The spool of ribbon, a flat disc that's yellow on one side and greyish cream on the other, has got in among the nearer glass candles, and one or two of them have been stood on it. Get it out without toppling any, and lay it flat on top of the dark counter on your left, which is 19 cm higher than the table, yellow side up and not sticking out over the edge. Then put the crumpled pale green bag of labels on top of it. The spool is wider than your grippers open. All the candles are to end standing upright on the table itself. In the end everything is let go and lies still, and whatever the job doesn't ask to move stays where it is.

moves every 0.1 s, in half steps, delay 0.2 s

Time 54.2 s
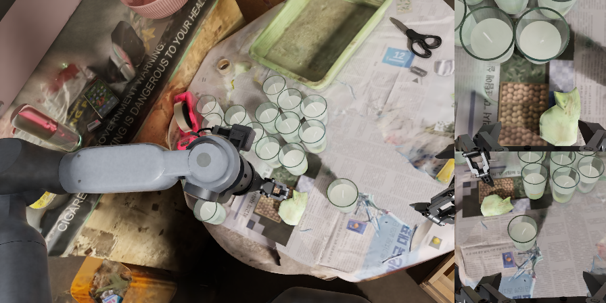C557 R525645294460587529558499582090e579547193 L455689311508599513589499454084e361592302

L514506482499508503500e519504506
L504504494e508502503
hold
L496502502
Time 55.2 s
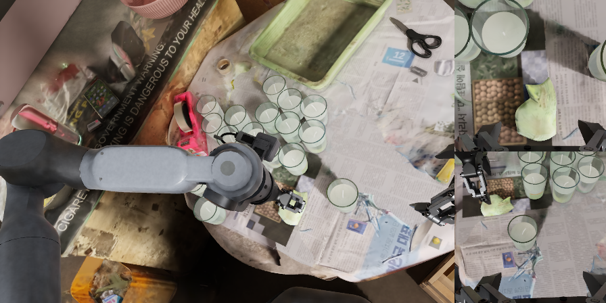C557 R525645294460587529558499582090e579547193 L461698307506600507585499447084e371596305

L494558510492500506500e526524503
L496514506
hold
hold
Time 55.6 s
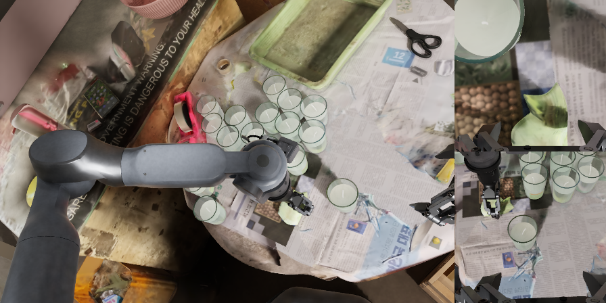C557 R525645294460587529558499582090e579547193 L460713309500600499584500445084e378603307

hold
L501498502502500499460
L501498502502500499460
L501498502500500500460
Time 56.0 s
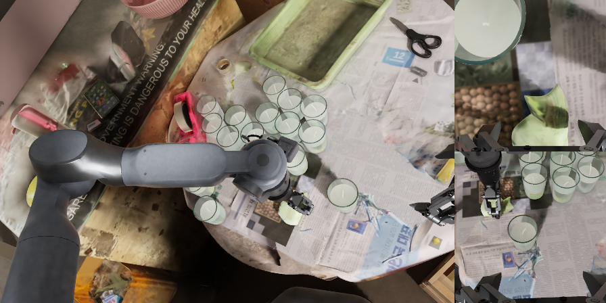C557 R525645294460587529558499582090e579547193 L460713309500600500584500445074e378603307

L501500502500500500460
L501500502500500500460
L500500500500500500460
L501478502504506498490
